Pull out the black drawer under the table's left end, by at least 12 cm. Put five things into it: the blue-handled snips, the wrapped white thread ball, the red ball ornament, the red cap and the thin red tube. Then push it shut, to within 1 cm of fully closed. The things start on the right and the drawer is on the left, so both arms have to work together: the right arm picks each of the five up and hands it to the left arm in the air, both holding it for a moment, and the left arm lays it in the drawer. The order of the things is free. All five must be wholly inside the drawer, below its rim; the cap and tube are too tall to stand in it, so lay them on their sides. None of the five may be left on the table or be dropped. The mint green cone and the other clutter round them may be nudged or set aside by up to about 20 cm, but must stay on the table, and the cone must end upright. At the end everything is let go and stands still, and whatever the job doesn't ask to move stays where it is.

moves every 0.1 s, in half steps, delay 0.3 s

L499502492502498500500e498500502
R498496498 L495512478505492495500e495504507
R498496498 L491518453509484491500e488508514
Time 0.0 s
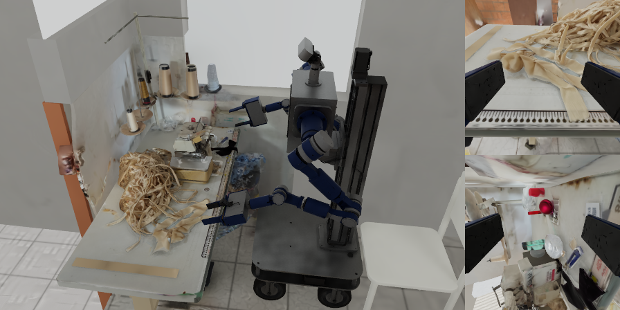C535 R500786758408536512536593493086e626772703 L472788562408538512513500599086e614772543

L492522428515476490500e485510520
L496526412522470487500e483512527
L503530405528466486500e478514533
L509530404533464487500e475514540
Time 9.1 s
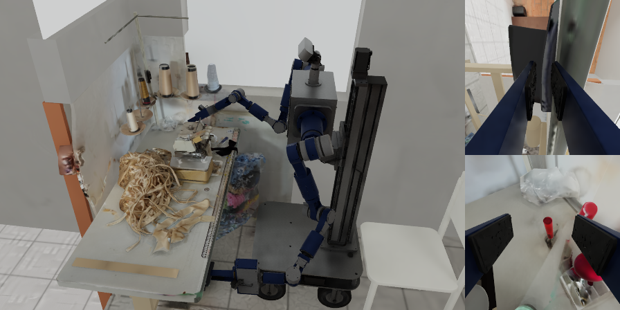C535 R444787754428561533552516584058e562770708 L480822513401507513493400501015e592781553

R497508505 L528500496
R499508504 L528500496
R498508502 L528498496
R496508503 L528498496
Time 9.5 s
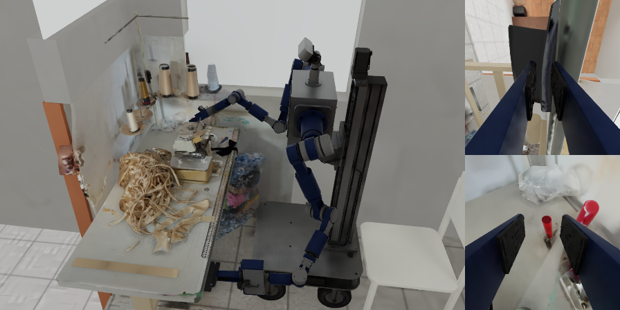C535 R443789754428561533552516584037e562771708 L486822512401508513493400501015e595780554

R497508505 L530498496
R499504504 L518498498
R498504502 L518498498
R496508503 L524500497
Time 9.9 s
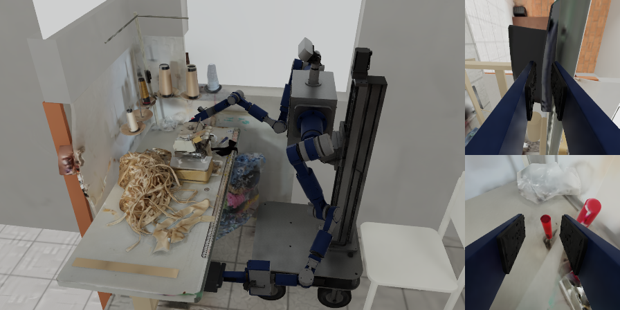C535 R442791755428561533552516584037e562771709 L493822511401508513492400501015e598779554

R495508505 L530500496
R495508505 L530498496
R496508503 L528498496
R496508503 L528498496
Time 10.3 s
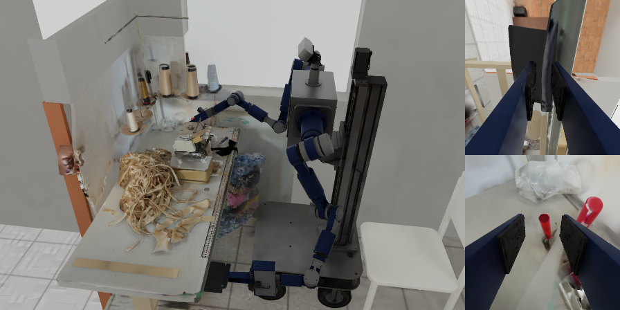C535 R442792755428561533552516584037e562771710 L497822510401507513493400501015e600778554

R496504503 L518498498
R496504503 L518498498
R494504503 L524500497
R495506505 L528498496
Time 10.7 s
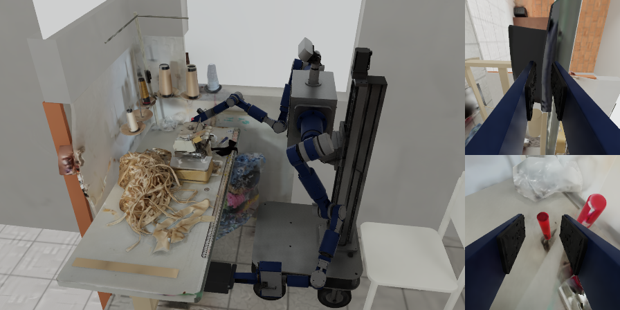C535 R441794756428561533552516584037e561772711 L503822510401508513492400501015e602777554

R495506505 L530498496
R494506503 L530500496
R494506503 L528500496
R496504503 L518498500
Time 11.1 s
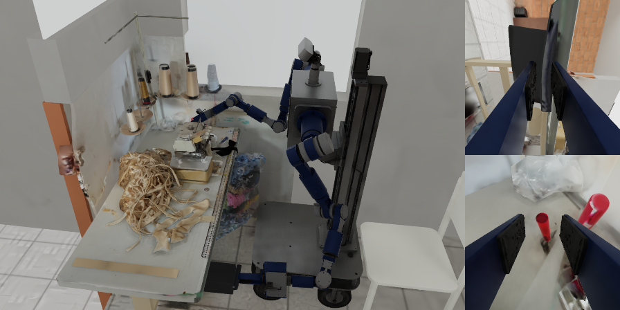C535 R440795757428561533552516584037e561772711 L507822509401507513493400501015e604777554

R496502503 L518498500
R494504503 L524498497
R494504503 L528498496
R494504503 L530498496
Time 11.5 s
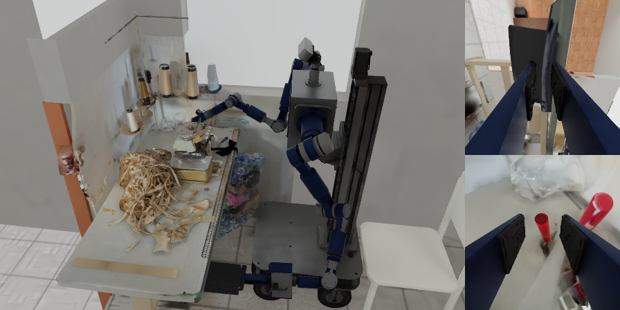C535 R439796757428561533552516584037e560772712 L512822508401508513493400501015e606776553

R494504503 L530498496
R494506503 L528498498
R496504503 L516500500
R496502503 L518498498
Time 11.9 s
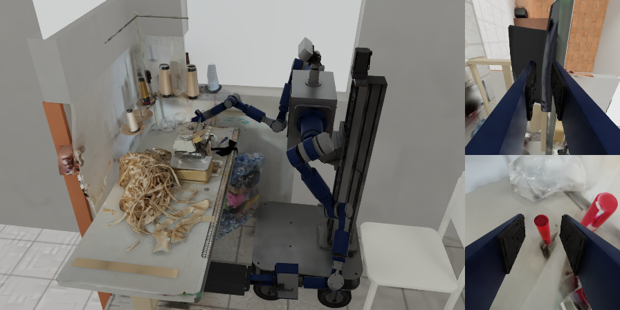C535 R438797758428561533552516584037e560772713 L518822507401508513493400501015e608775553

R494504503 L524498497
R494504503 L528498496
R494504503 L524498497
R498502500500500500462 L514498498500500500525
